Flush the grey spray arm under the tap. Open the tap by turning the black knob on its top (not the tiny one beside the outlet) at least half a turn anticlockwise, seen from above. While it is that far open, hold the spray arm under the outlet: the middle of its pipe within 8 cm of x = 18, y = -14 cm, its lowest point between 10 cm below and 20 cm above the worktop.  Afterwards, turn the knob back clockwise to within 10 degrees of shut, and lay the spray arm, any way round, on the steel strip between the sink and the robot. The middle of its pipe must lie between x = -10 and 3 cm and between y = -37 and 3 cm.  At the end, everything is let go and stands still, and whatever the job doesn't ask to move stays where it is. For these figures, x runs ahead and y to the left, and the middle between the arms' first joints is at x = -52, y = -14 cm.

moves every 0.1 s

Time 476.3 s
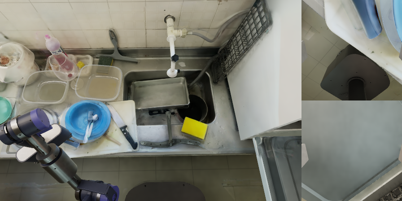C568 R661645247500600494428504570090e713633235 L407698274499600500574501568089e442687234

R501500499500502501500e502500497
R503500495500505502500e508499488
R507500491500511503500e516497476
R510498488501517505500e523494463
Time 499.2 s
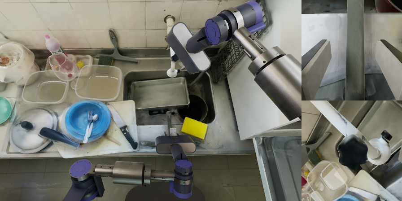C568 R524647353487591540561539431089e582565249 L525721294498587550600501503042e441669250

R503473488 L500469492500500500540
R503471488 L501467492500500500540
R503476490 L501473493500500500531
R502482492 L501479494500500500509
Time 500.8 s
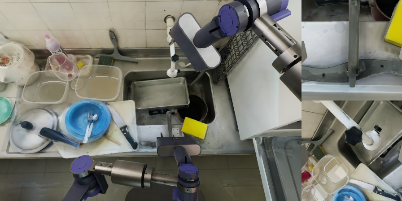C568 R525635348487590541561540431089e585556244 L525707290498587550600501503090e444664253

hold
hold
hold
hold
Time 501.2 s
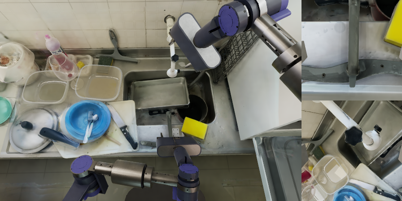C568 R525635348487590541561540431089e585556244 L525707290498587550600501503090e444664253

done
